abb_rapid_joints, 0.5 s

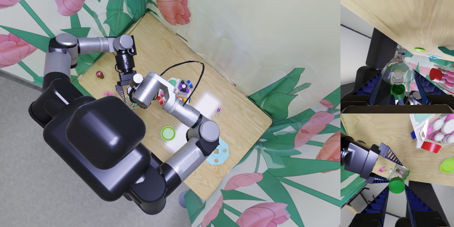R joints -78 -22 62 -111 -79 86 11, 189 102 199, -12 27 -95, -1 -96 -27, 44. L joints -38 56 -56 -74 132 88 16, 186 129 129, -56 -73 -39, 83 -50 -25, 82. Camera 157 -153 1235, 9 8 -99, 68 -73 0
T_ROB_R: MoveAbsJ [-77.7,-22.0,61.7,-111.4,-79.4,85.9,10.6], vmax, fine, tool0;
T_ROB_R: g_MoveTo 43.6;
T_ROB_L: MoveAbsJ [-37.9,55.7,-55.8,-74.3,132.3,88.2,15.8], vmax, fine, tool0;
T_ROB_L: g_MoveTo 82.1;

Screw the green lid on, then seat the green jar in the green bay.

T_ROB_R: MoveAbsJ [-81.8,-20.5,64.2,-111.0,-79.9,86.2,-44.7], vmax, fine, tool0;
T_ROB_R: g_MoveTo 0.0;
T_ROB_L: MoveAbsJ [-37.9,55.7,-55.9,-74.3,132.4,88.2,15.8], vmax, fine, tool0;
T_ROB_L: g_MoveTo 41.6;
